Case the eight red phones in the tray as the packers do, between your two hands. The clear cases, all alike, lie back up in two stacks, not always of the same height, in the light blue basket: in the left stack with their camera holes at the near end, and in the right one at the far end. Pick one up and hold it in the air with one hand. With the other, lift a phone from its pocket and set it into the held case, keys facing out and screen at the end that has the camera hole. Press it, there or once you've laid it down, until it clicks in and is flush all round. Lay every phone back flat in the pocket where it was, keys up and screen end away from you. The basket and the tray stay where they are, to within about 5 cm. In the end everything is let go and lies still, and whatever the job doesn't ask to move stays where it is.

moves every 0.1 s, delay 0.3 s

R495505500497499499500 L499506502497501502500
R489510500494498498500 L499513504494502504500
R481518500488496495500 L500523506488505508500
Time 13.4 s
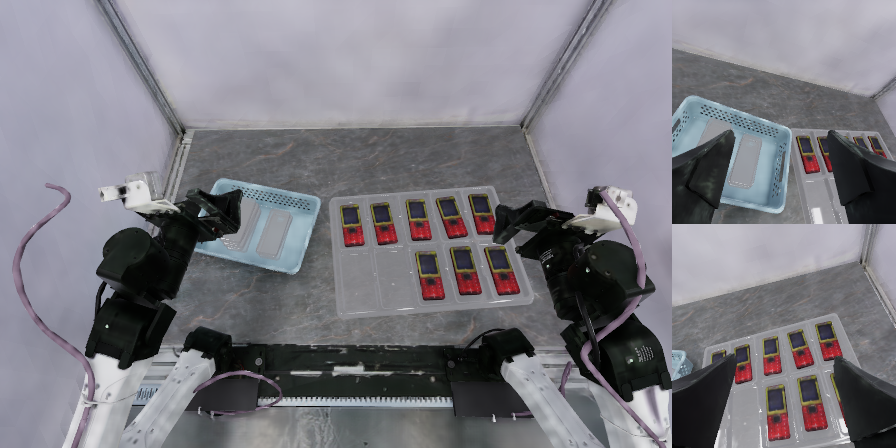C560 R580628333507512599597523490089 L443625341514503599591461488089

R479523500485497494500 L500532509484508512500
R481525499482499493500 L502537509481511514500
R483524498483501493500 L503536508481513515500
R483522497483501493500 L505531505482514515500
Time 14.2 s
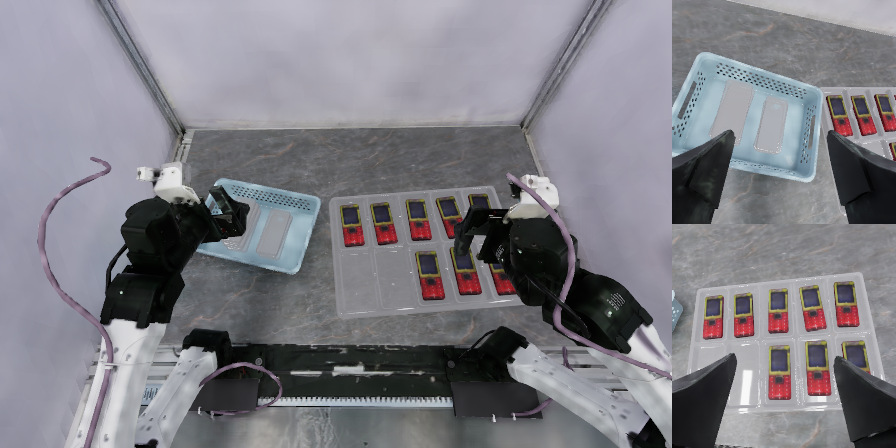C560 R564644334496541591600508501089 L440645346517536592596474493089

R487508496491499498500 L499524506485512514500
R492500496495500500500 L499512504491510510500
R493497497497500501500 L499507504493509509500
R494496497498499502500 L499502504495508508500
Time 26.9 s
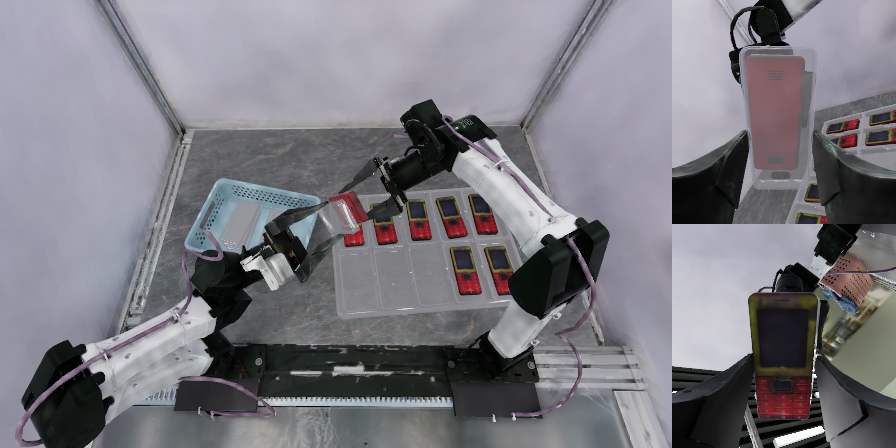C560 R502632338413543476547556432055 L496629328587460527547556432060

R500502502 L500498501
R500502502 L500499501
R500502502
R500502502
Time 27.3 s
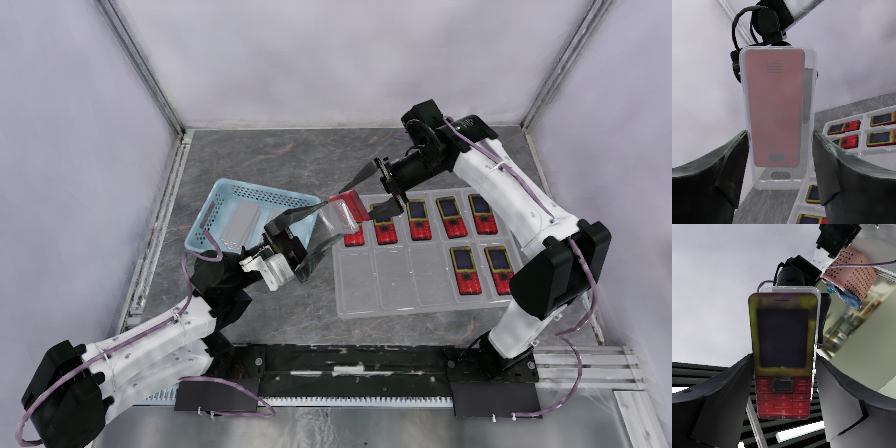C560 R502631337413541474547555431055 L496629328587459527547557433060

R500502502
R500502502
R500502502
R500502502
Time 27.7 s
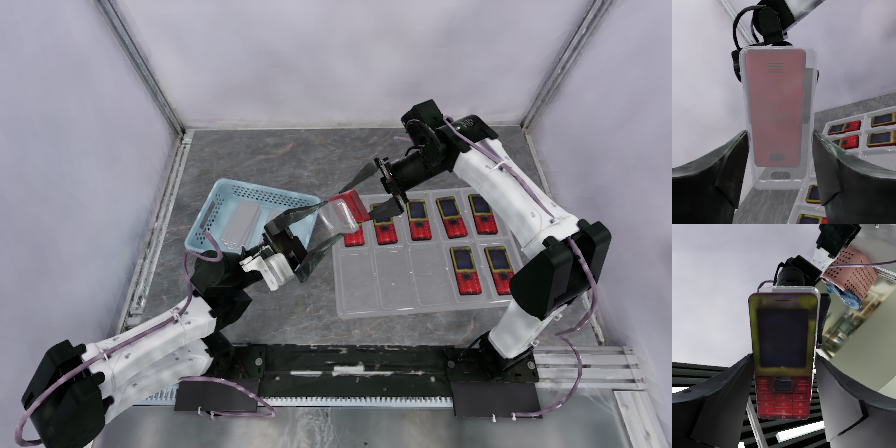C560 R502631337413541474547555431055 L496629328587459528548556433060

R497503500500499499490
R495505499
R493505496500498499490
R491504494500497499490
R491504493501497499490
R492505494501497499490
R491505495500497500490
R489505496499497502490
R485505494498497503490 L504499503
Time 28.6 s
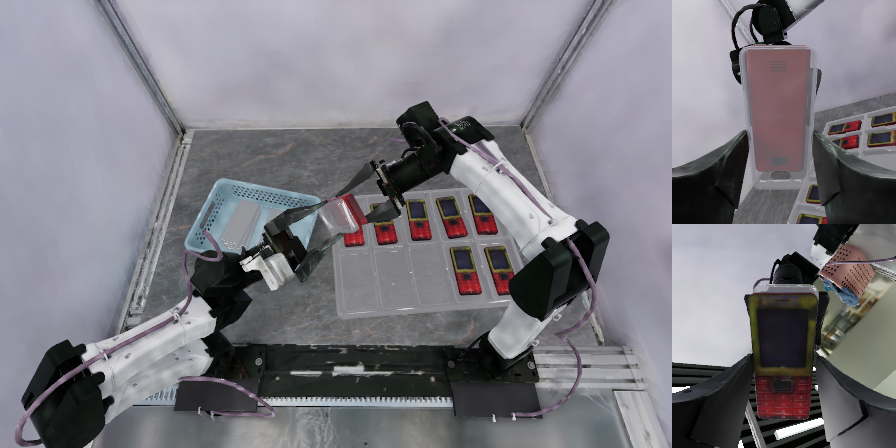C560 R500631335413541472548555432055 L496629328587459528548556433060

R482506492496496504490 L507500506
R481505488496496503490 L511501508
R480503486498496503490 L512497508
R481503484499496502490 L512497505
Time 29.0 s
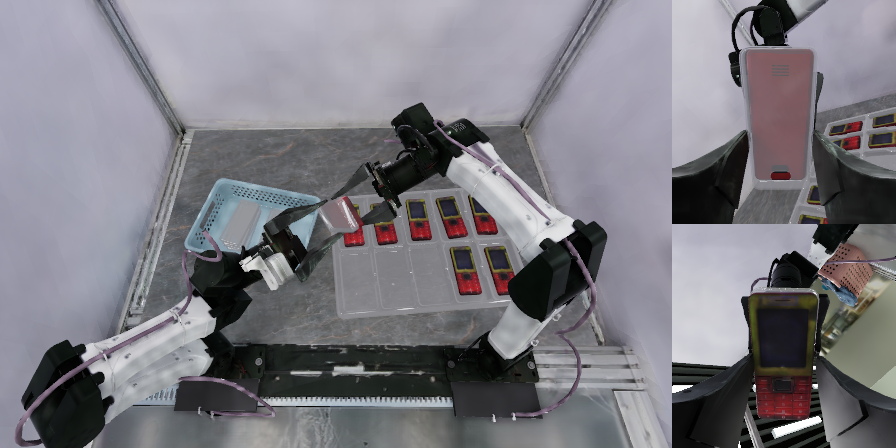C560 R498632334413541471549556433055 L496628329587459528548557433060

R481504483500496501490 L511497503
R480505483500495500490 L510499502
R483506485500495499490 L508500501
R485506486500494499490 L506501499
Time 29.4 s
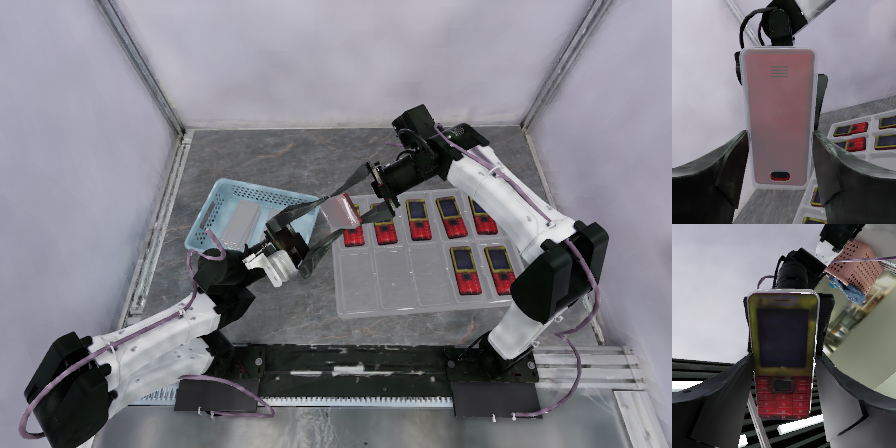C560 R498631335412538472546555430055 L497628330586457529550557435060

R488507488500494499490 L504501498499502502490
R490507489500494498490 L502501496499502502490
R492507491501494498490 L501502495499502502490
R494507493500495498490 L501504496498502502490
R494508494500496498490 L501505498498502502490
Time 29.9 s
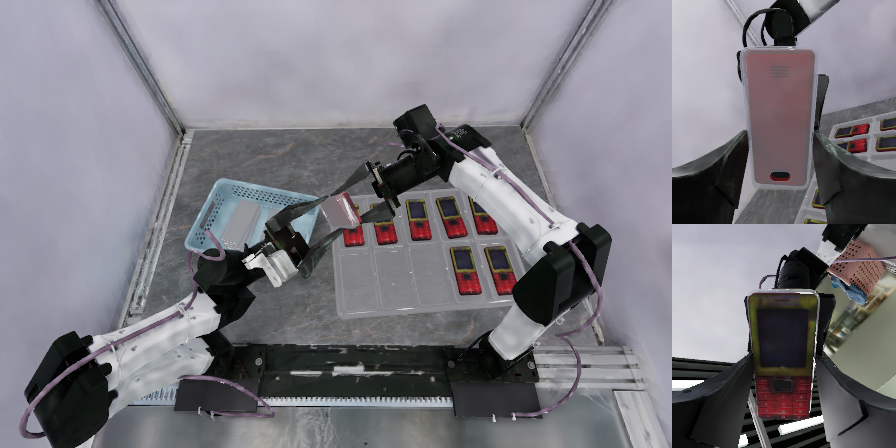C560 R498631335411538473545556430055 L497628330585457529551557435060

R495508495500496498490 L502506499498502502490
R495508496500497498490 L502505500498502502490
R494508496499497498490 L502505500
R494508496499497498490 L502505500
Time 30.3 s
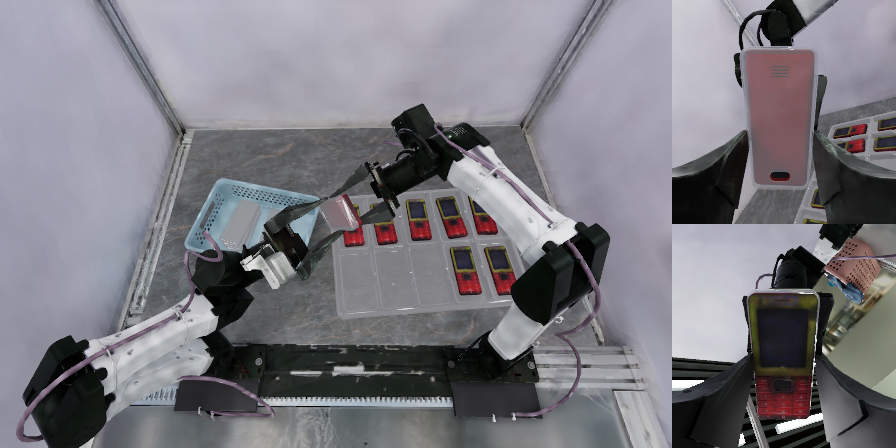C560 R497630334412538471547556432055 L496627329586457528550557435060

R494508497499497498490 L502505500
R494507497 L501504500
R495506497 L501504500
R495505497 L502502499
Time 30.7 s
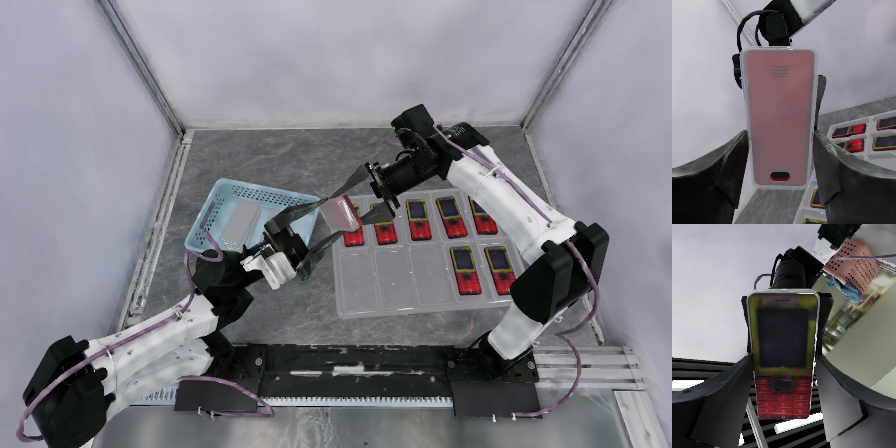C560 R498631334412538471547556432055 L497627329586458528549557434060

R496505497 L502502499
R495505497 L502502499
R495505497 L501502500
R495505496 L501502500
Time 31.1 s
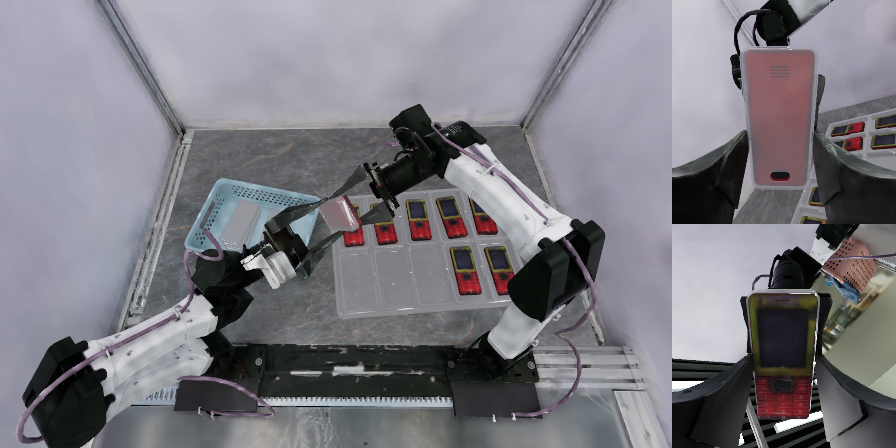C560 R497631334413539470548556432055 L496628329586458528549557434060

R496505497 L501502500
R496505497 L502502499
R496505497 L502502499
R496505497 L502502499
R495505497 L501502500
R495505497 L501502500499500501521
R496505497 L501502500499500501521
R496504497 L501502500500500501518
R501502503
R506500508501504500490 L500498499
R505499507501503500490 L500497499
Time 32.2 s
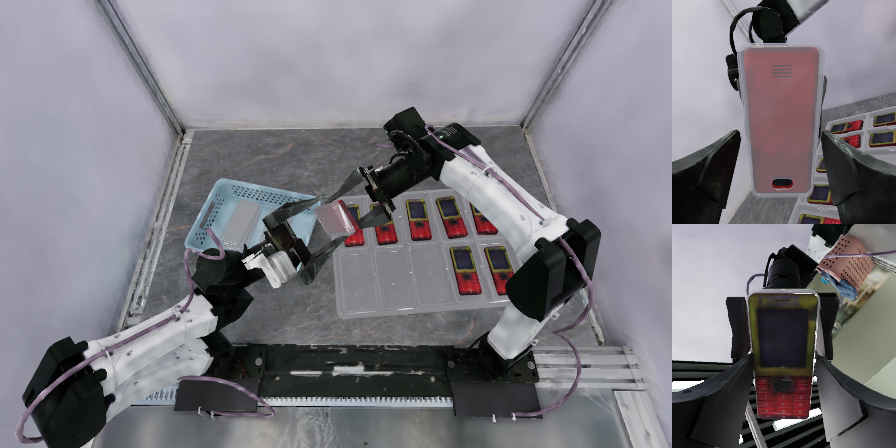C560 R495632332414539466551555434055 L497629329587460529548556433079

R505499506501503501490 L500498499
R513500510502502500490 L489499495500499499500
R521502513503501499490 L479501490498499500500
R528513512509499495490 L469509494492495502500
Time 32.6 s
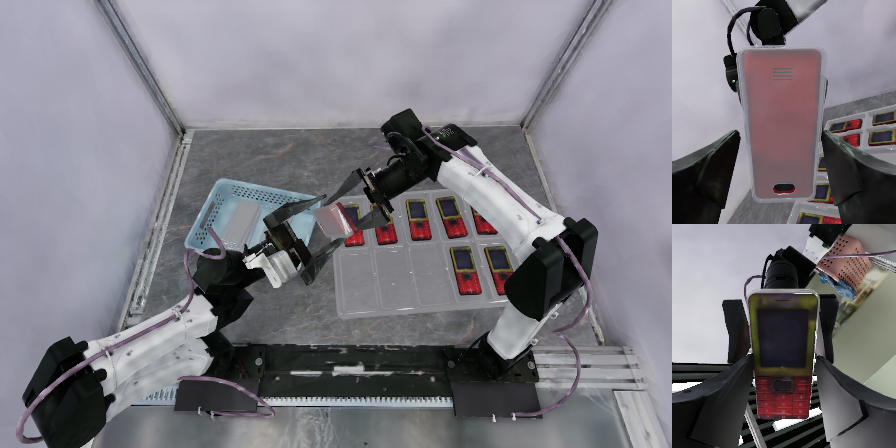C560 R495633332414539467551554433055 L497629329587460529548556433079

R530524509514497491490 L465523502485492505500
R527537501518495487490 L470544516475490510500
R524542496520494485490 L475558526468489513500
R521546492521494483490 L478565531464489514500
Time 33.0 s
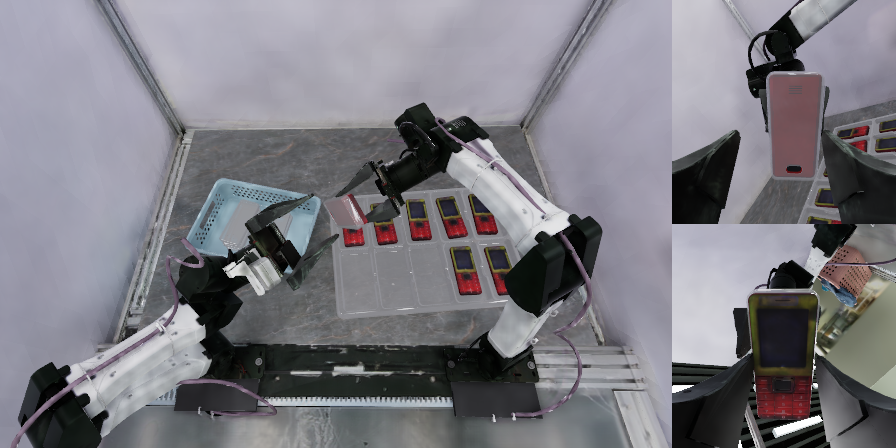C560 R501634337414542472549556434055 L490622325584455529552557437079

R522546490523495483490 L477558528465489512500
R523539492526494484490 L475548524467489510500
R523535495529494485490 L474540521470489508500
R523534499529493484490 L474538520471488507500
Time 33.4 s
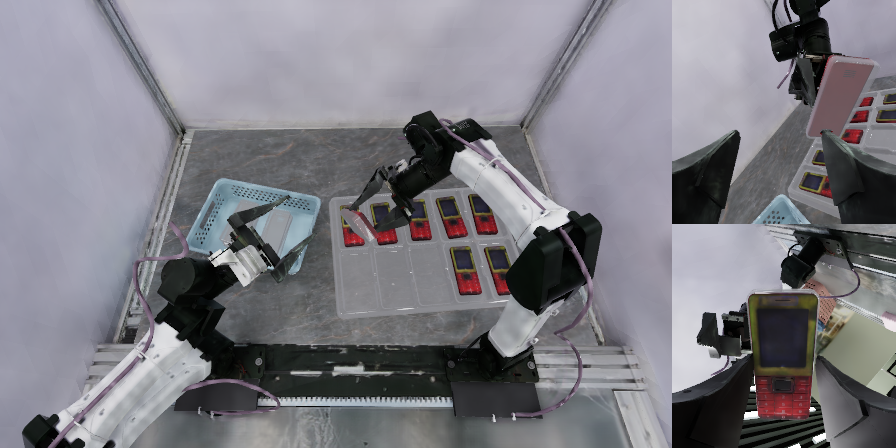C560 R508648338422558476560557444055 L480632332582470548557548433079

R524538500528493483490 L474539519471488507500
R525537502527493482490 L474540519471489507500
R527536503527492482490 L472540520471488507500
R529534505526492481490 L472540518471488507500
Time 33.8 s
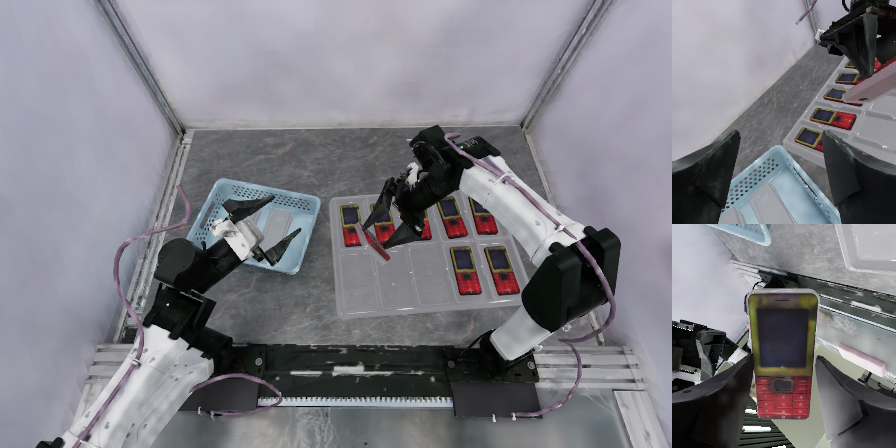C560 R516659336434574488571557458055 L472640339576490565563536431079

R530532507526492481490 L473537516472489506500
R532531508526493480490 L473535515474489506500
R533530509526493479490 L471534516475488507500
R535527510526493479490 L471534515475487507500
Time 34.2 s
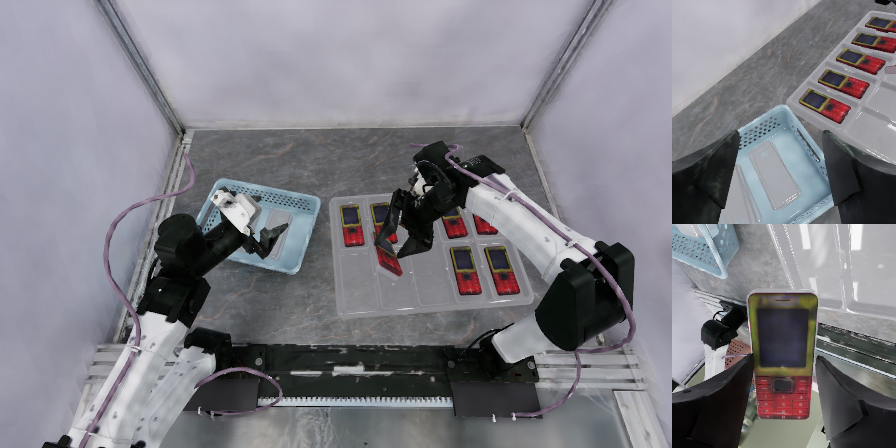C560 R524671335448585501582550473055 L463649347566514574571523433079

R536525512525493478490 L469532516476487508500
R538523513524493477490 L467531516477486509500
R540522513524493476490 L466531516477486509500
R541523512523494476490 L466529515477486509500
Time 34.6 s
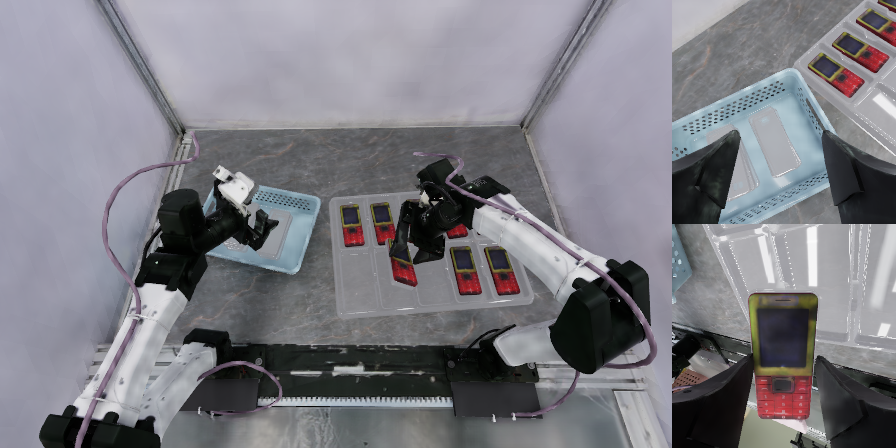C560 R534681335464592515592538486055 L455658353556537575577510437079

R541524513523494476490 L466528515477486509500
R537527514521495478490 L465529514477486509500
R531528515519496481490 L467528511478486509500
R521520516516497486490 L474522505483489507500
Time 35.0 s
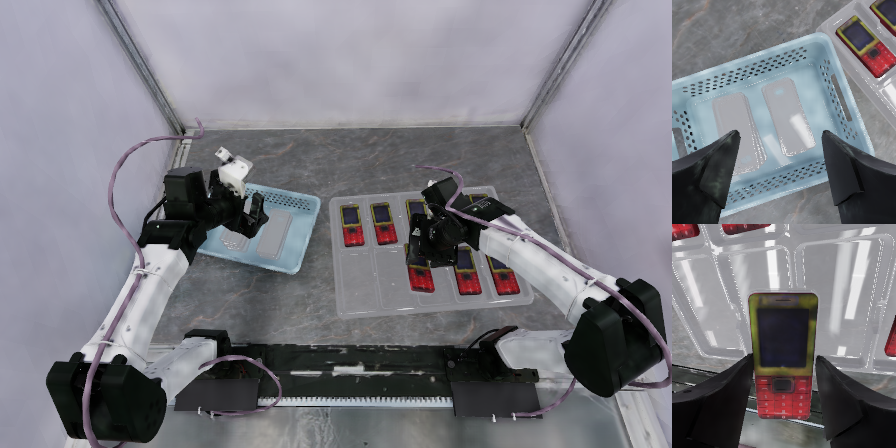C560 R546690335482594529598520496055 L447667360542558570584502447079

R512517516513497490490 L476518504485490506500
R504513517512497494490 L478516503487491505500
R501514515510498496490 L479514504488491505500
R501513511507498496490 L481514503488492504500
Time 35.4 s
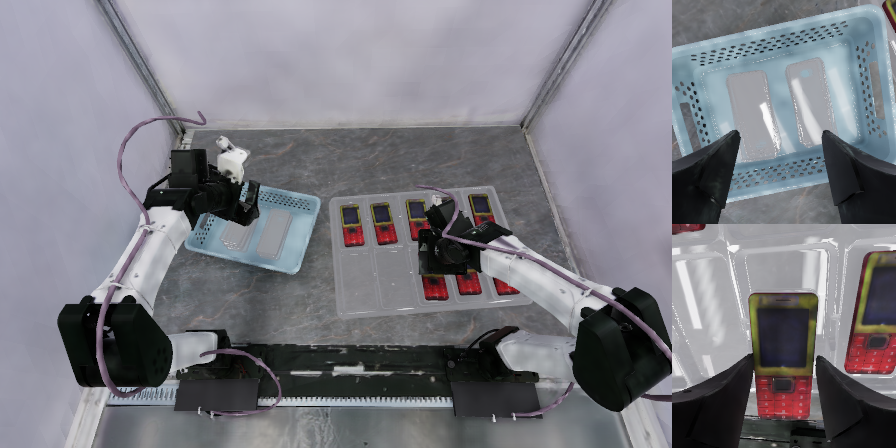C560 R555700335496593538600504500055 L439674365530574561590500456079

R501511510506499496490 L484513500489493504500
R501509509505499496490 L486510500491493503500
R502508508505499496490 L487509499492493502500
R502506507504499496490 L488509498492493502500
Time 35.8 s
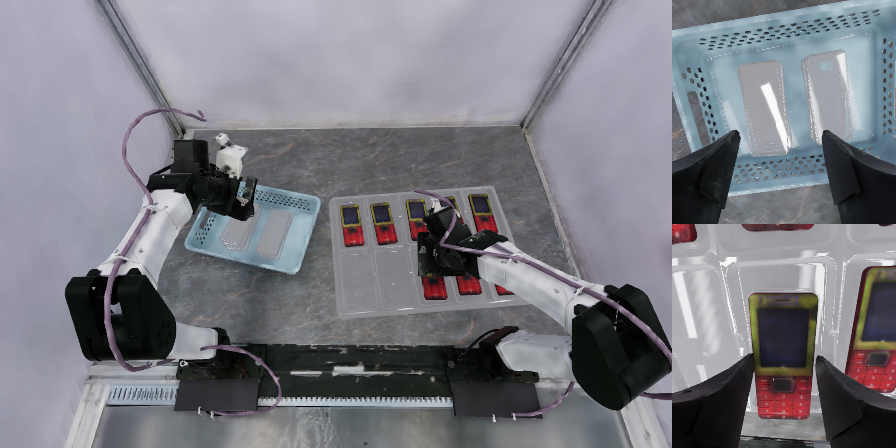C560 R555704336496590542600503501055 L435677368523581554592500461079

R503505506504499496490 L487508499492493502500
R503504506503499496490 L489507498493494501500
R503504505503499496490 L491506497495495501500
R503504505503499496490 L493504495496496500500
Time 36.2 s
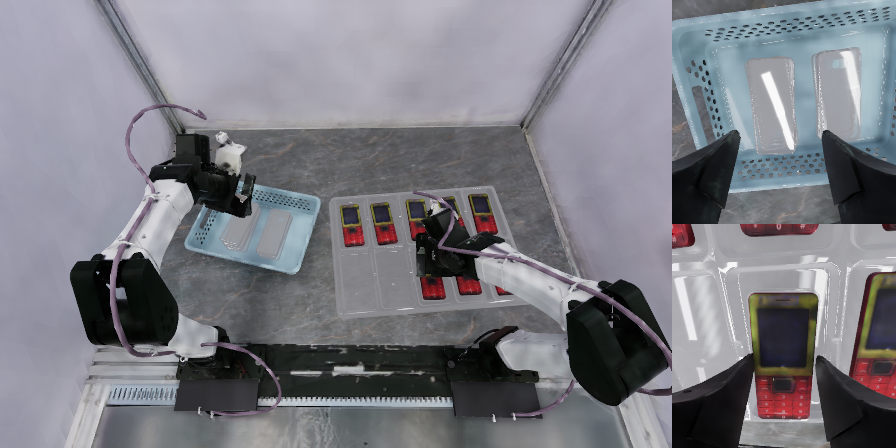C560 R555706337496590544600504501055 L432679369519585550594500465079

R503504504503499496490 L495503495497497500500
R504504504503499496490 L495503495497497500500
R504504504503499496490 L495503496498497500500
R504503504503499496490 L496503496498497500500
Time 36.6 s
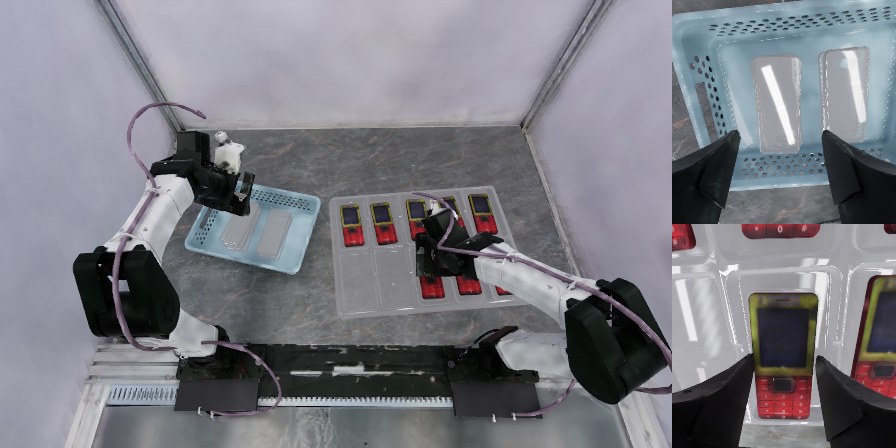C560 R555706338496590544600504501055 L431680370517586548594500467079

R503503504503499496514 L497502497
R503502504502499496509 L499502498
R502501503502499497507 L500502498
R502501501
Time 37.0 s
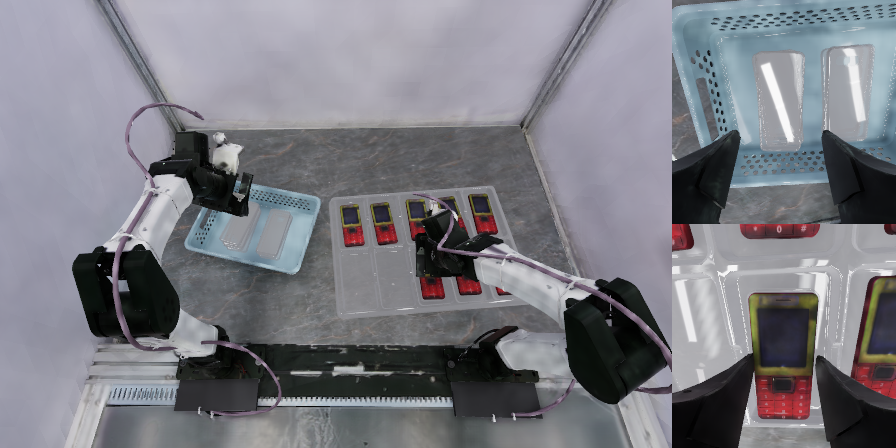C560 R555707338496589545600503502056 L430680369516587547595500469079

hold
hold
R500501498
R500500498
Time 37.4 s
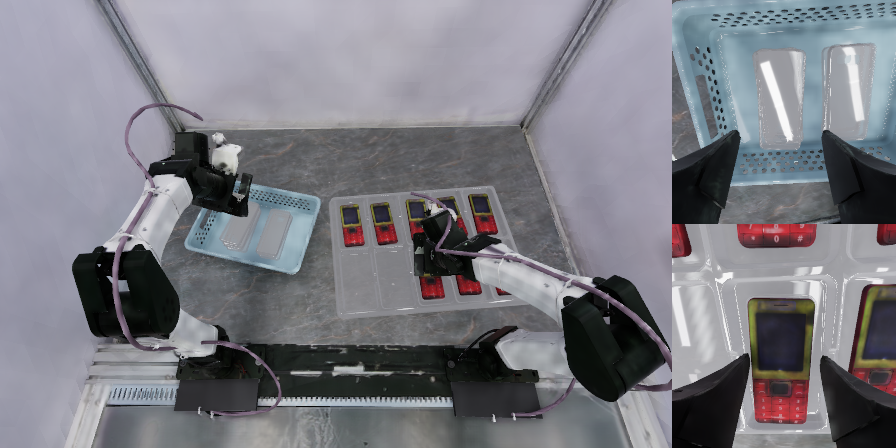C560 R556707339498588547600501502064 L430681369515587547595499469079

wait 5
R500492497
R500484496
R501481485501504500500
R501479476502507500500
R497484474505506501464
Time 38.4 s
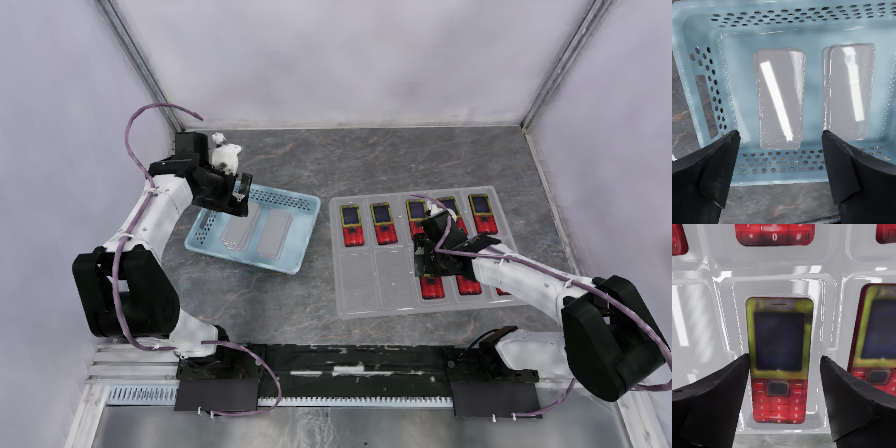C560 R556707338499589546600500503064 L430681369515587547595499469079

R496492474505504501464
R500505481502504500475
R502510490501504500500
R502512500502505500500
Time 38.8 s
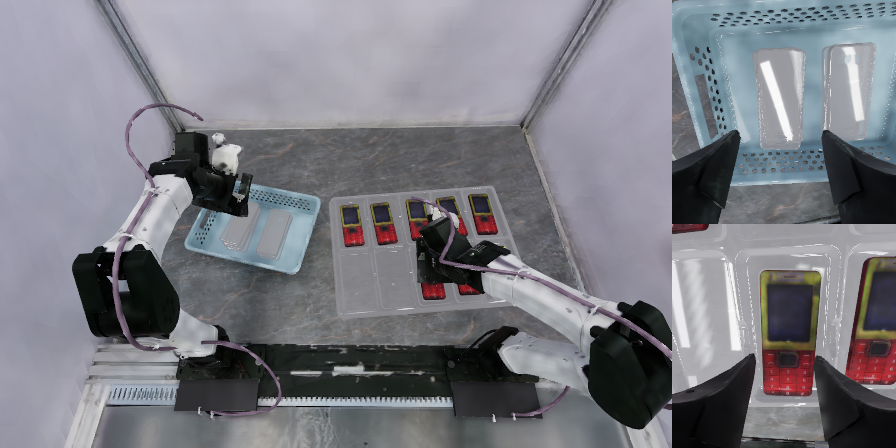C560 R554702332497587550600501503041 L430681369515587546595499469079

R500513505503505501500
R500516504502504501500
R503521501500504499500
R503517500500503499500
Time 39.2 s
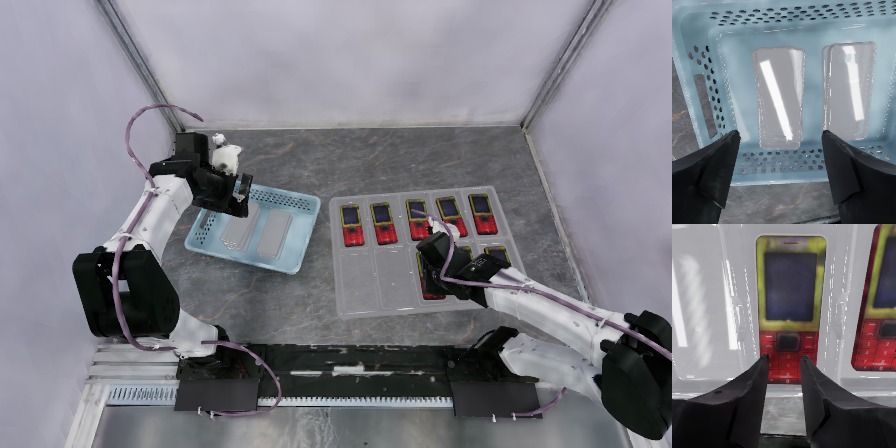C560 R554705327499587549600500503028 L430681369515587546595499469079

R503513499499503499500
R503503498498503500500
R503493497498503500500
R507485499498503500500
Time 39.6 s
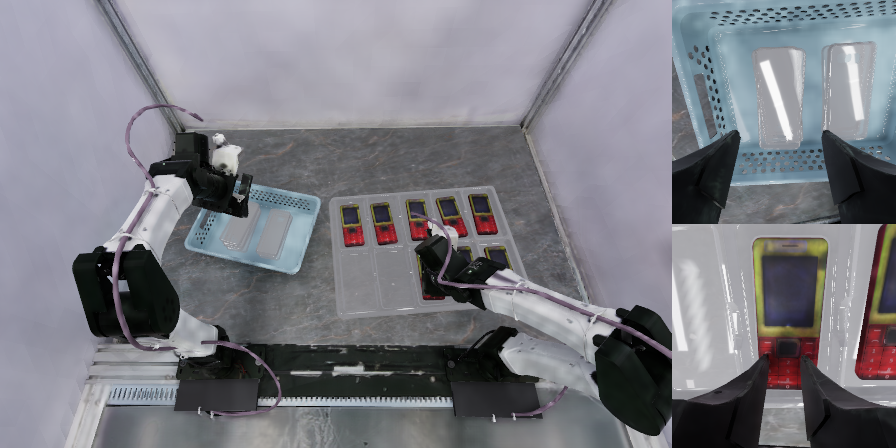C560 R554707328499586551600500502028 L430681369515587546595499469079

R511477501498503500500
R521474511499502501535
R529476520500501501535
R528483519499499501525
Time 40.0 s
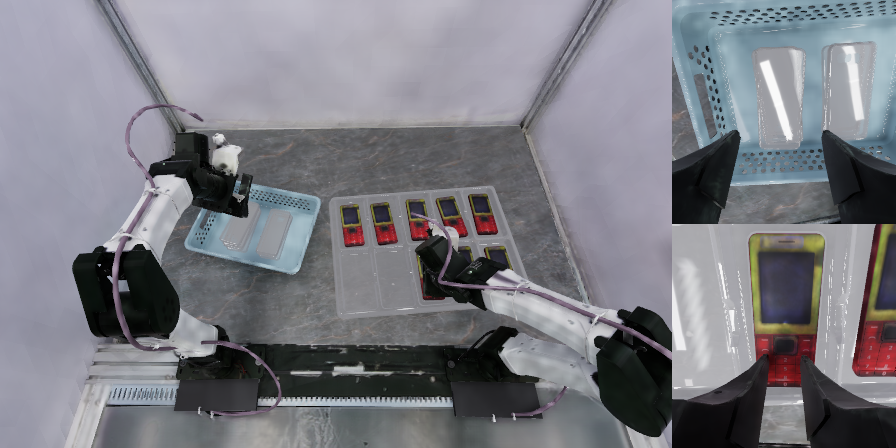C560 R556707327500587550600498502028 L430681369515587546595499469079

R528489519499495501500
R527490521500493501500
R524489523501493502500
R525493527503493502500
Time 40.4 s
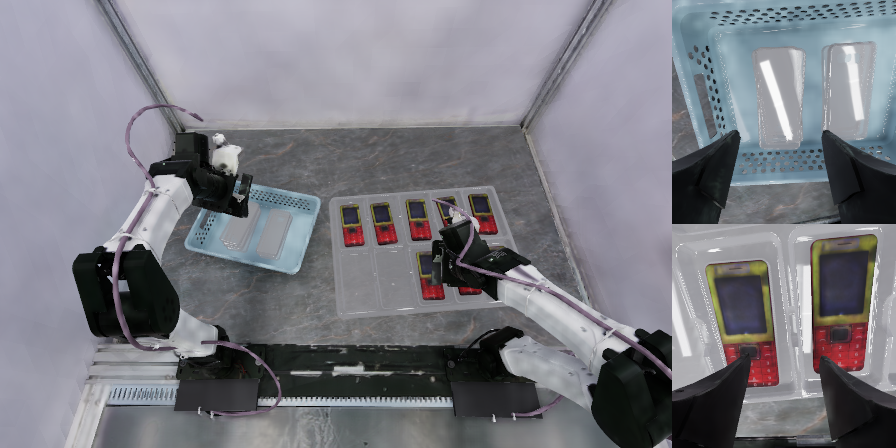C560 R566702331504587549600498495062 L430681369515587546595499469079

R523497531504492503500
R515506527504493503500 L500509501
R507512523505494502500 L500519501500501500500
R497511518506494502500 L500528501
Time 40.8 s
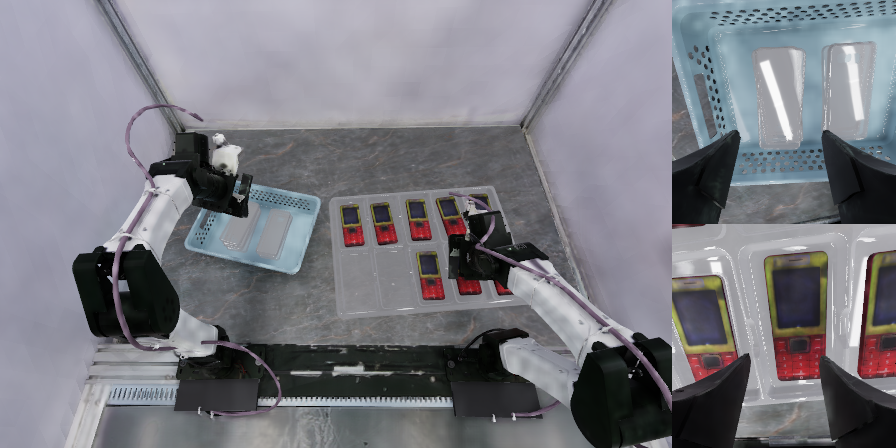C560 R576702335504589546600498496062 L430681369515587546595499469079

R495510513505495502500 L499529502
R496507510504497503500 L499526505
R496503511504498503500 L499516507
R496502509504498503500 L499512507503501500500
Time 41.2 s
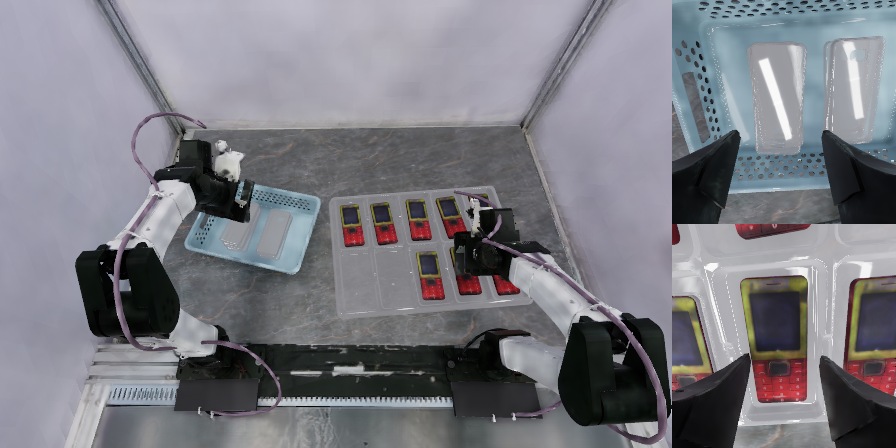C560 R580707338503589546600498499062 L430687367515588545595499469079

R497501508503499502500 L499510507503501500500
R498501506502499502500 L499511505
R498500506 L499512503
R498500505 L499510503
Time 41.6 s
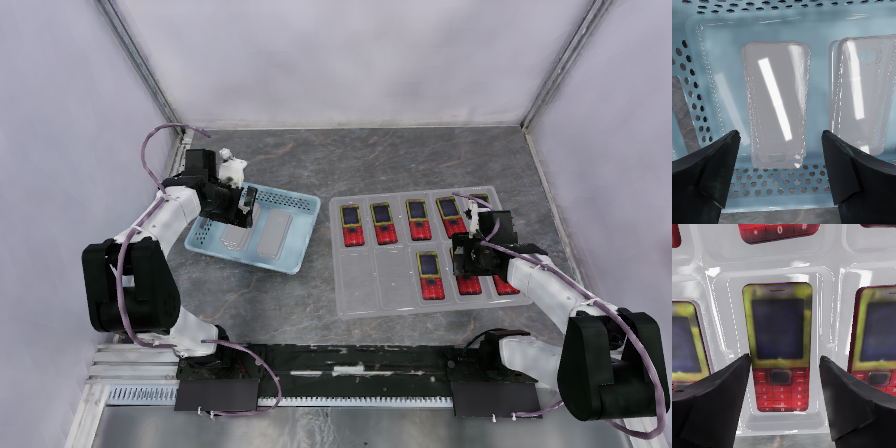C560 R580708339501588548600498501062 L430693368515588545595499469079

R498500505 L499510503
R498500505 L499509503
R499500503 L499510503
R499500502 L499508502
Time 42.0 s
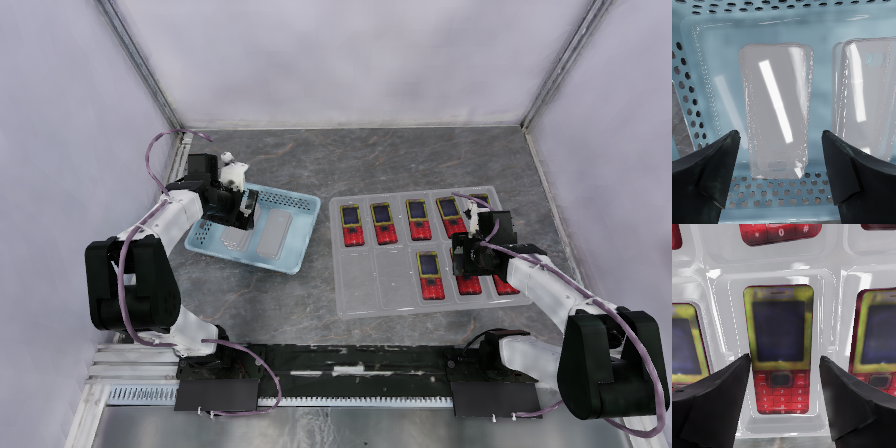C560 R579708340501588548600498501062 L430696368515587546595499469079

L499505502
L499502502
L499502501
L499502501
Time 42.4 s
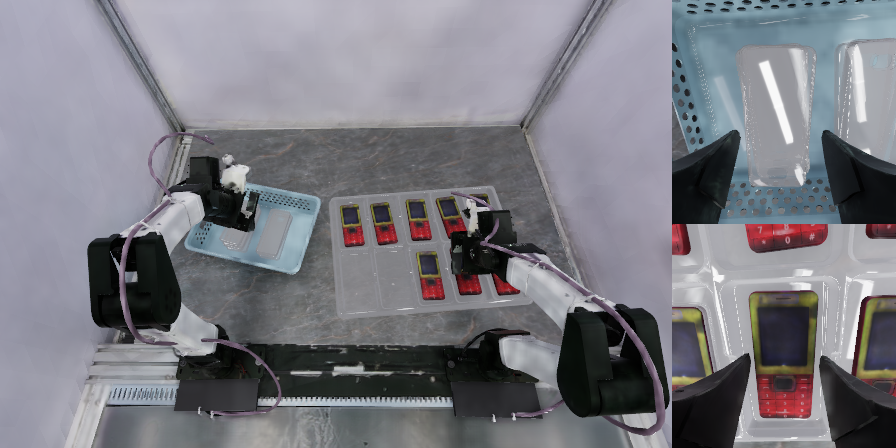C560 R579709341499587549600500502062 L430698368515587546595499469079

L499502500
hold
hold
hold
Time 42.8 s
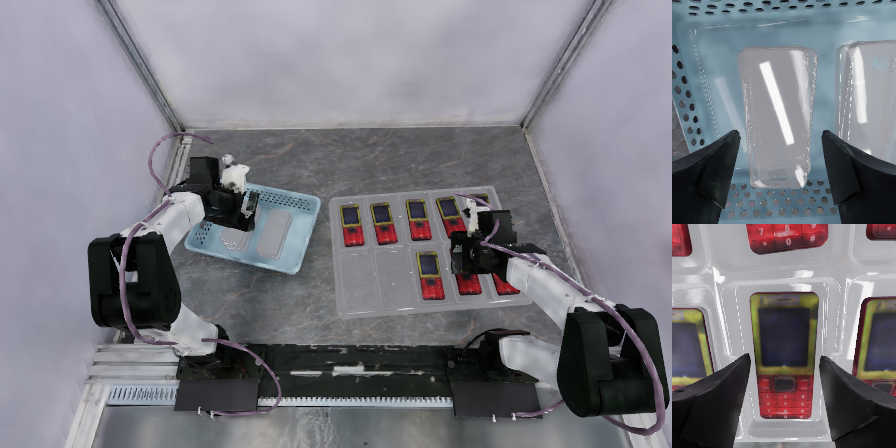C560 R578708341499587549600500502062 L430698369515587547595500469079

hold
hold
hold
R501500499500500500477 L501500500500501499465
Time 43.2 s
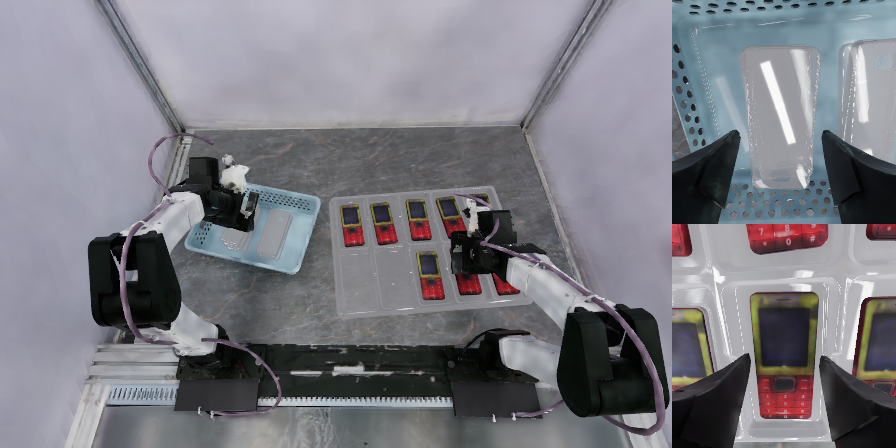C560 R578708341499587549600500502062 L429699369515587546595500469079

R501500499500500500477 L501500500500500499465
R500500499500500500484 L501500500500500500475
R500500499500500500486 L501500500500500500485
R500500499500500500485 L501500500500500500485
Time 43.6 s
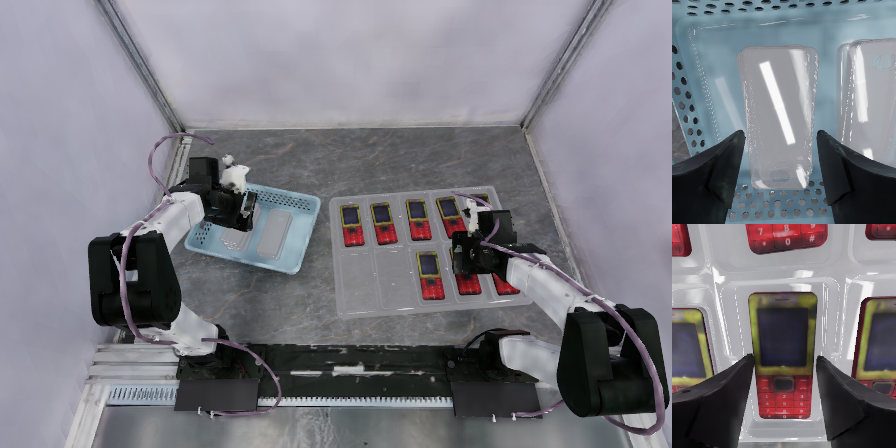C560 R579709341499587549600500502056 L429699369516587546595499468065

R500500499500500500485 L501500500500500500485
R500488499 L501482500
R500475499 L501465500
R494457500499500503490 L505442498503502499490
R488441506499500506490 L509421498507504498490
R475437511497500512490 L519419491515507496490
R465444507492501518490 L527426482519511494490
